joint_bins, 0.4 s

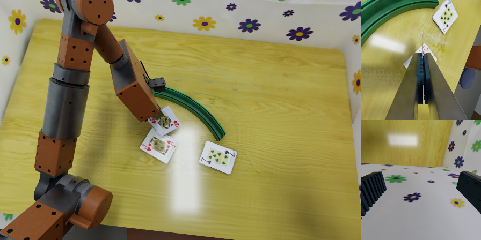R joints -9 121 129 -115 98 -132 18, 381 -362 429, 29 1 -96, 96 1 29, 88. L joints -130 -107 105 -80 -32 128 27, 470 116 114, -32 -37 -87, -85 -29 43, 1. Camera 282 67 664, 29 -1 -96, -1 -100 1

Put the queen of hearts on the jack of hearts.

128 128 128 128 128 128 128 255 152 125 66 121 122 136 65 0
